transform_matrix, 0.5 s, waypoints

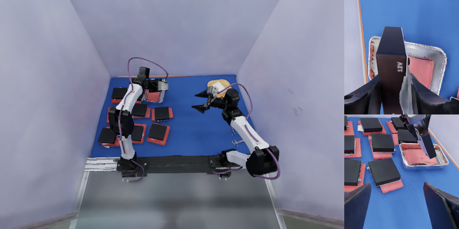R 305 -105 291, 34 94 -6, 93 -32 18, 71. L 496 124 193, 41 -61 -67, -84 3 -54, 32. Camera -140 45 955, 47 -1 -88, -4 -100 0
right matrix: -0.144 0.930 0.339 0.305 0.118 -0.324 0.939 -0.105 0.982 0.176 -0.063 0.291; gripper: 0.071
left matrix: -0.352 -0.840 0.414 0.496 -0.790 0.030 -0.612 0.124 0.501 -0.542 -0.674 0.193; gripper: 0.032

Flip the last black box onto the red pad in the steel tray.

right matrix: -0.085 0.920 0.382 0.313 0.129 -0.370 0.920 -0.109 0.988 0.127 -0.087 0.281; gripper: 0.072
left matrix: -0.382 -0.694 0.610 0.587 -0.882 0.076 -0.465 0.145 0.277 -0.716 -0.641 0.170; gripper: 0.016
